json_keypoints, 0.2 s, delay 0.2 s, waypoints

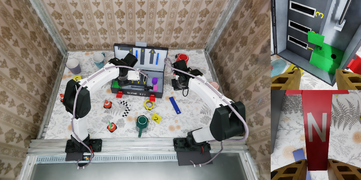R 317 -255 133, 40 -15 -90, 7 -98 20, 23. L 369 85 133, 38 6 -92, -91 -14 -38, 41. Camera -159 8 901, 51 0 -86, -1 -100 -1
{"right": {"points": [269.3, -236.8, 241.9, 315.6, -234.1, 129.1, 318.5, -276.4, 137.5]}, "left": {"points": [323.4, 77.1, 244.0, 340.8, 80.1, 121.5, 396.4, 89.0, 144.8]}}

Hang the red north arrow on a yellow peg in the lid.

{"right": {"points": [274.0, -194.7, 229.3, 350.1, -200.4, 135.2, 349.9, -232.5, 142.8]}, "left": {"points": [280.2, 79.2, 262.3, 292.1, 74.7, 139.2, 346.4, 91.6, 158.5]}}
